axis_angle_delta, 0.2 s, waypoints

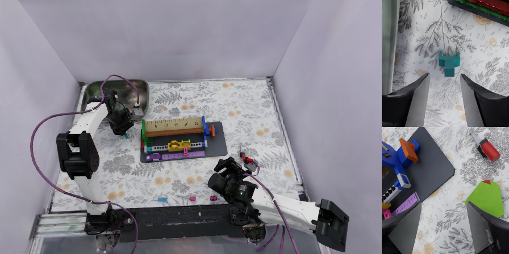R 204 -207 88, 87 -23 -44, -44 -76 -47, 68. L 413 285 65, 12 -24 -96, -93 -37 -2, 44. Camera -81 -27 966, 48 -3 -88, -4 -100 1

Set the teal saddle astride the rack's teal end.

right position: 0.0 0.0 0.0; rotation: -0.55 -0.48 -0.69 0.2; gripper: 6.9
left position: -0.2 -1.0 -1.6; rotation: -0.11 0.97 -0.21 1.3; gripper: 4.4
